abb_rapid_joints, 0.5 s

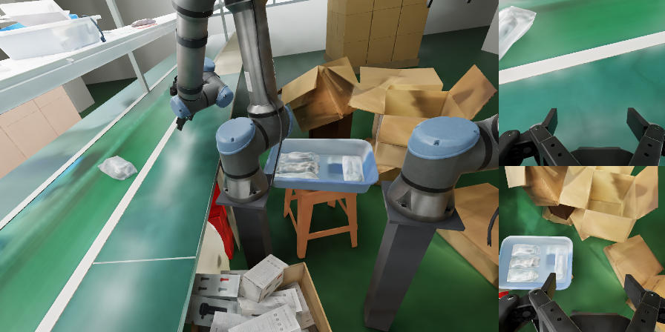R joints -72 -53 -112 -76 82 15, 371 -306 435, 50 2 -87, 1 -100 -1, 87. L joints -30 -95 -144 1 106 -25, 286 615 102, 3 58 -81, 100 -4 1, 88. Camera -568 -6 543, 75 30 -58, 27 -95 -14
T_ROB_R: MoveAbsJ [-71.7,-52.9,-111.9,-76.4,82.2,14.6], vmax, fine, tool0;
T_ROB_R: g_MoveTo 87.4;
T_ROB_L: MoveAbsJ [-30.2,-94.6,-143.9,1.0,105.8,-24.8], vmax, fine, tool0;
T_ROB_L: g_MoveTo 87.6;

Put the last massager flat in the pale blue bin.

T_ROB_L: MoveAbsJ [-24.4,-91.0,-145.6,-0.2,106.7,-24.6], vmax, fine, tool0;
